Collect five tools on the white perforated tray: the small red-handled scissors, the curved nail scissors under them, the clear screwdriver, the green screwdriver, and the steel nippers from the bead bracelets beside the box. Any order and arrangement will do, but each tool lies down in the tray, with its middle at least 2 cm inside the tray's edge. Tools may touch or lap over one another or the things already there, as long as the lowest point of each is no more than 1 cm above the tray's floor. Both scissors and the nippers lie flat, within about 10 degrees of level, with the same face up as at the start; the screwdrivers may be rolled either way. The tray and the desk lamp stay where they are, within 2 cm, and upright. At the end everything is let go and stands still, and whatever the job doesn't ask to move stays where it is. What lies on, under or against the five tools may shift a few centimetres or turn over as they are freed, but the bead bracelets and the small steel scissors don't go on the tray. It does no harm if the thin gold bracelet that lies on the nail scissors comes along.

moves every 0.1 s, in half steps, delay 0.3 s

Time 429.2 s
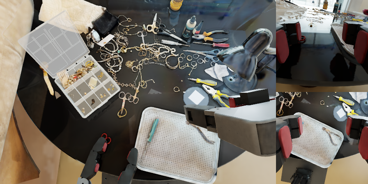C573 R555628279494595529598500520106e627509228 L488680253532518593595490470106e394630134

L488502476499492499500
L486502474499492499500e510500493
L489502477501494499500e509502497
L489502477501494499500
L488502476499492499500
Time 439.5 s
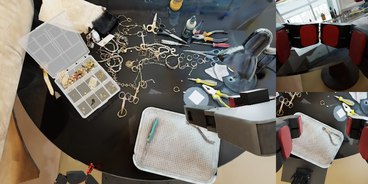C573 R555628279494595529598500520106e627509228 L468666236539507592583542462002e369622149

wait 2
L511502500499500501499e507502490
L538506502494498503499e525506474
L571506510490498504499e546510453
L596502516489500505499e565508440
L607490525489500505499e576508435
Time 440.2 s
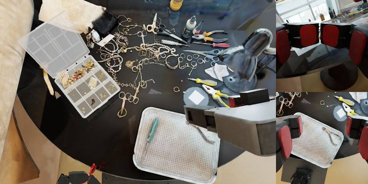C573 R555628279494595529598500520106e627509228 L471665235539508592582542461002e372620144

L603476535490500504499e582504438
L587468539493502501499e577500448
L564468535e563496462
L538480522499502501499e539498477
L514492509e514498492
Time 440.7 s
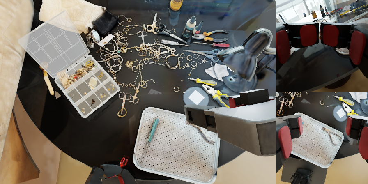C573 R555628279494595529598500520106e627509228 L496662242539518590580541457002e388622130

hold
hold
hold
hold
L503500503e504500499
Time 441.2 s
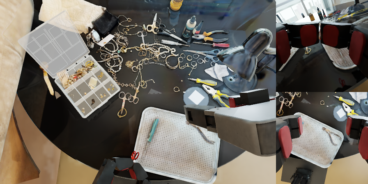C573 R555628279494595529598500520106e627509228 L503658246539519590580541456002e396621125

L517502509501502501499e513504499
L532508516501506501499e523510498
L545512524501510501499e531514498
L559514529501512504499e542518498
L564516535501512504499e552522500
L567520538500514503499e557522501
L570522538500516503499e561522505
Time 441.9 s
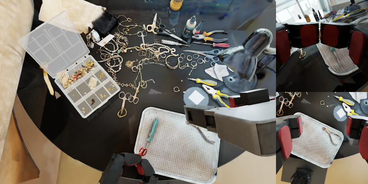C573 R555628279494595529598500520106e627509228 L511660249544520588577543452002e402623124

L569524540498516504499e563524508
L566526537497516506499e566522511
L562524535497516503499e566520514
L553520532496516501499e563518517
L549522525496516504499e562516518
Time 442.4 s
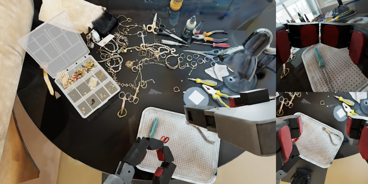C573 R555628279494595529598500520106e627509228 L527665258554521582569545443002e416629125

L543520519494514503499e558512517
L534512518494510500499e549510517
L527510510496508501499e538508516
L518506507497506500499e528504512
L510504504e518502507
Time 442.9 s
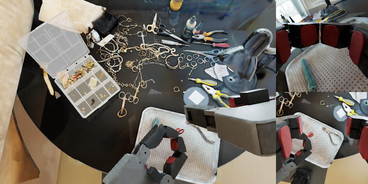C573 R555628279494595529598500520106e627509228 L542671266565526572558545432002e433633129

L504502502e507502504
hold
hold
hold
hold
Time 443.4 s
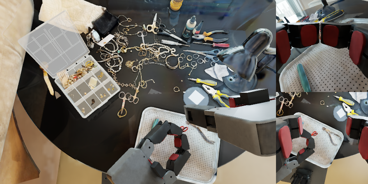C573 R555628279494595529598500520106e627509228 L545672268567527569556543429002e439634132

L500510500497502503499
L500524500494502506499
L501528501494502506499
L500518500
L500512500e517492498
L500516500499500501499e511496500
L500508500499500501540
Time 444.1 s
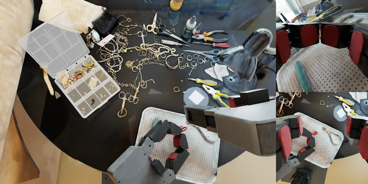C573 R555628279494595529598500520106e627509228 L544676269567531568554543427002e444633132

L501500499500500500540
L500492500500500500540
L499488501500500500540
L501484499503500497540
L501482499506500494531
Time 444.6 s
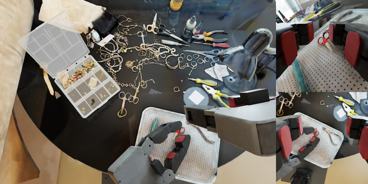C573 R555628279494595529598500520106e627509228 L545678268566532567553543427048e445632131

L500476500500498489537
L499468501495496483508
L500466500492494477500
L500464500489492474500
L499480501492496486500
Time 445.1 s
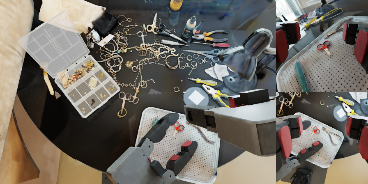C573 R555628279494595529598500520106e627509228 L545674268568529568555542428106e441634132

L501494499
hold
hold
hold
hold
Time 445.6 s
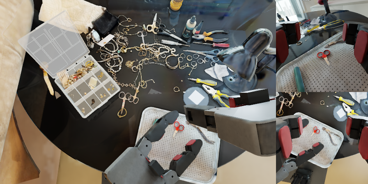C573 R555628279494595529598500520106e627509228 L545667269569522569563528428106e437635132

L490502504499496499500e487504501
L466508513493488493500e467508504
L434512527489480486500e448512506
L406512541486474480500e429514510
L384514547483468477500e416516517
L372510548485466473500e413512519
L366504545488466473500e412508524
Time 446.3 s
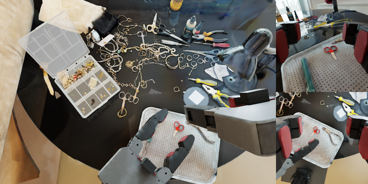C573 R555628279494595529598500520106e627509228 L535668273563522575573519434106e429636132

L378496540493470476500e419504525
L399496533495476480500e440502521
L440494519499486487500e464500515
L479498507500496494500e486500505
L497498503
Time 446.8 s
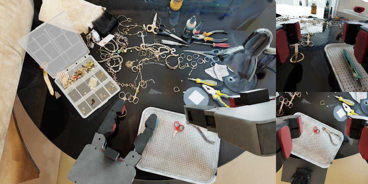C573 R555628279494595529598500520106e627509228 L502670285543519588590493457106e408639138

hold
hold
hold
hold
L507504507499494499500
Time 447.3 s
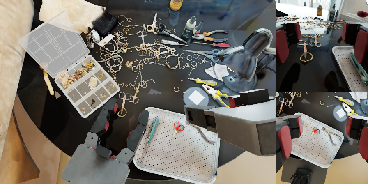C573 R555628279494595529598500520106e627509228 L498670286541518589591489460106e404639139

L517510514497488497500
L519510517497488497500
L511506512499492499500
L511504512499492496500
L517508514499490496500e547510508
L519510517497488497500
L519510517497488497500
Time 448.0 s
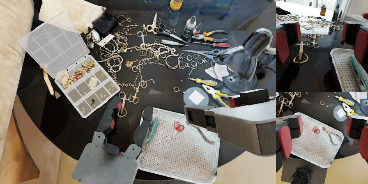C573 R555628279494595529598500520106e627509228 L501671289534518592594486468106e418641138

L518508519497488494500e548510518
L514516512499490496500e525514523
L507522510499492499500
L507522510
L504520504
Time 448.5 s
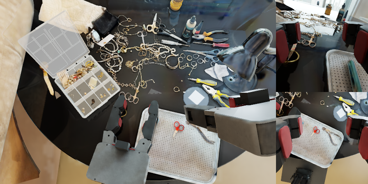C573 R555628279494595529598500520106e627509228 L506675293525519595596482478106e430642140

L501518501
L500512500e488512520
L499506501e488512517
L489504494
L480502485
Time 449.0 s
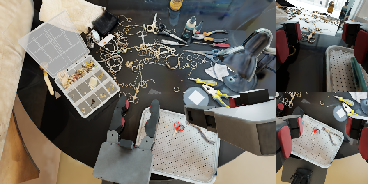C573 R555628279494595529598500520106e627509228 L508679295523520595597482481106e432645144

L479502484
L479504484
L478504483
L479502481
L479502481
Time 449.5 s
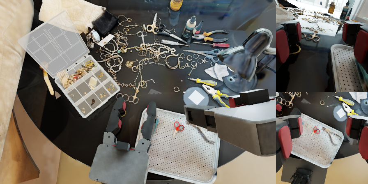C573 R555628279494595529598500520106e627509228 L504679293523519596597483480106e427645144

L486502488
L486502488500500500500
L483502486
L485504484
L486502486
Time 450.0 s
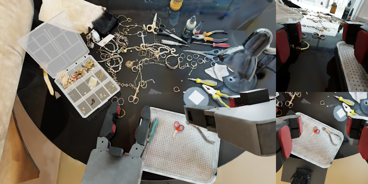C573 R555628279494595529598500520106e627509228 L499680289523519596597483481106e421644142

L488502487
L489502488
L492502491
L492502491500500500500
L492502491
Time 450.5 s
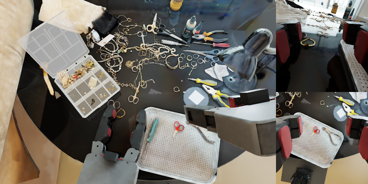C573 R555628279494595529598500520106e627509228 L495680285522519596597484481106e416642140

L492502491
L493502493
L493502493
L494502494
L494502494
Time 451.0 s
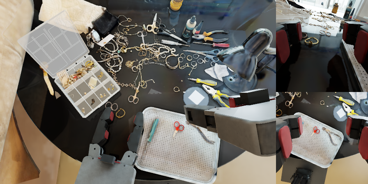C573 R555628279494595529598500520106e627509228 L493680283522519596597484480106e414641140

L496502496
L496502496
L496502496
L496502496
L496502496
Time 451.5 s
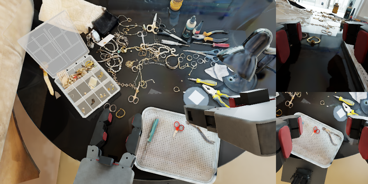C573 R555628279494595529598500520106e627509228 L491680282522519596597484480106e412641139

L497502497
L497502497
L496502496
L496502496
L496502496
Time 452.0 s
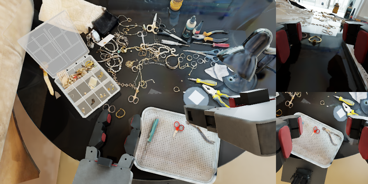C573 R555628279494595529598500520106e627509228 L490680281522519596597484480106e411640139

L497502497
L497502497
L497502497
hold
hold
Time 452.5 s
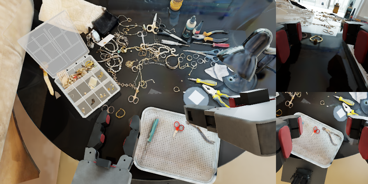C573 R555628279494595529598500520106e627509228 L489680280522519596597484480106e410640138

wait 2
L499502487500500500500
L496502476
L495502472500502500500
L495502472
L495504472500502500500
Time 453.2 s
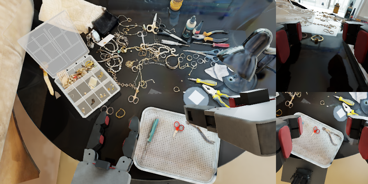C573 R555628279494595529598500520106e627509228 L489680279522518596597485480106e409639138

L496504470
L498502472499502499500
L498502480
L498502480500502500500
L498502474
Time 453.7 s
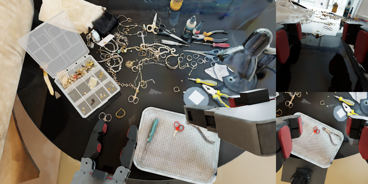C573 R555628279494595529598500520106e627509228 L487680271524518595597486479106e404636136

L495504472
L495502472499502499500
L498502477
L498504477
L496504473500502500500
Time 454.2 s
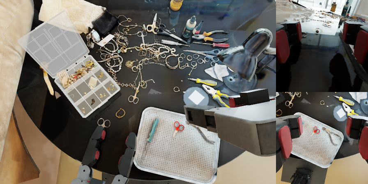C573 R555628279494595529598500520106e627509228 L486680265525518595597487477106e401634135

L495502472
L496502470
L498502477
L498502477500502500500
L496504473
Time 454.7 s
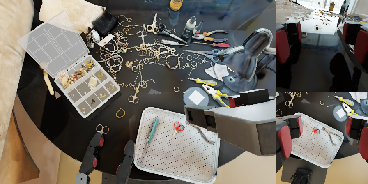C573 R555628279494595529598500520106e627509228 L485680258526518595596488476106e397631133

L495504472
L495502472499502499500
L498502477
L498502477
L495502474500502500500
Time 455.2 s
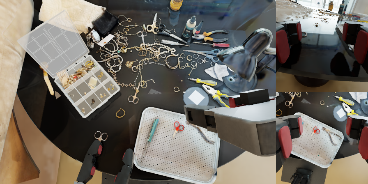C573 R555628279494595529598500520106e627509228 L484681252527518595596489475106e395629132

L495504472e484496507
L496504470
L496504479
L496502479499502499500
L496502473500504500500
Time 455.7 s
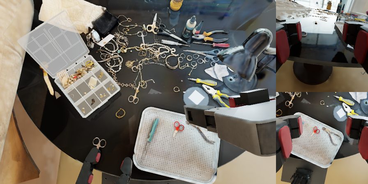C573 R555628279494595529598500520106e627509228 L483681245528518594596490473106e392627132

L496504470
L498502480
L496502484499502499500
L496504482500504500500
L499494487
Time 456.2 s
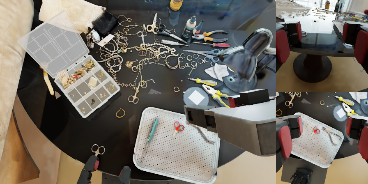C573 R555628279494595529598500520106e627509228 L482681239530517594595491471106e391626132

L500482494
L487466495
L473454495e460472505
L466454494e455468508
L463454494
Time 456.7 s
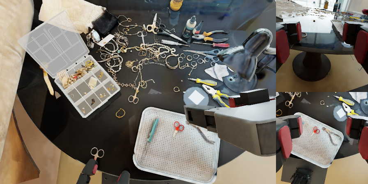C573 R555628279494595529598500520106e627509228 L481679235532518593595490470106e387623132

L479474495
L494496497
hold
hold
hold
